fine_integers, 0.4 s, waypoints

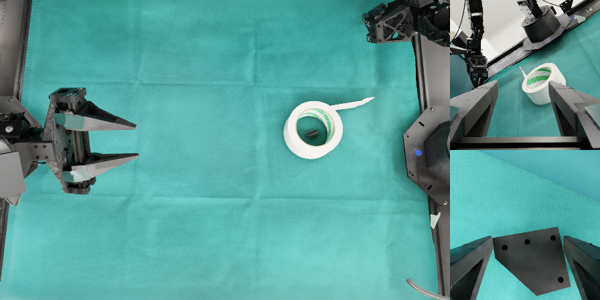R 303 -323 55, 62 29 -73, 43 -90 0, 59. L -32 142 243, 0 -100 0, -83 0 -56, 40. Camera -156 11 814, 20 -2 -98, 2 -100 2
30331,-32334,5549,-27151,-6203,-10697,5897,-3203,14191,24343,8644,-16380,16315,3955

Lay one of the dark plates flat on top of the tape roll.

18116,-22679,8734,-23543,-11871,-9609,1869,-3194,14188,24361,8635,-16386,16325,4024
